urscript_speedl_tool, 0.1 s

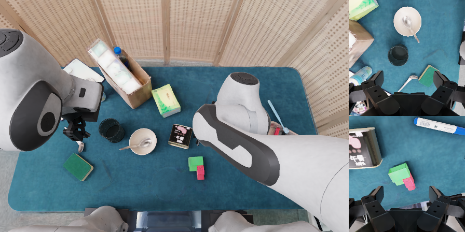R 143 703 146, -11 94 -33, 95 0 -32, 77. L -246 536 190, -1 100 1, -6 1 -100, 85. Camera 855, 1 93 36, 100 -2 0

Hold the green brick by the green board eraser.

speedl(in_tool([0.022, -0.052, 0.071, -0.29, -0.15, -0.54]), a=5) # right
rq_move(24) # right
speedl(in_tool([0.000, 0.000, 0.000, 0.00, 0.00, 0.00]), a=5) # left
rq_move(0) # left
